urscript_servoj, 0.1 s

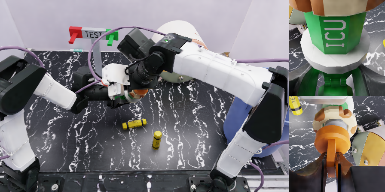R joints 56 89 89 -60 13 -50, 257 -46 224, 46 26 -85, 85 14 50, 9. L joints -29 103 40 46 48 42, 324 4 101, 20 -96 -18, -87 -9 -48, 46. Camera -254 -10 708, 69 -6 -72, -2 -100 6
servoj([0.9722, 1.5532, 1.5460, -1.0553, 0.2191, -0.8698]) # right
rq_move(230) # right
servoj([-0.4993, 1.7899, 0.6900, 0.7941, 0.8447, 0.7347]) # left
rq_move(121) # left

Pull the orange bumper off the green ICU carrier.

servoj([0.9786, 1.5318, 1.5811, -1.1015, 0.2160, -0.8606]) # right
rq_move(255) # right
servoj([-0.4996, 1.7884, 0.6867, 0.7800, 0.8258, 0.7338]) # left
rq_move(153) # left
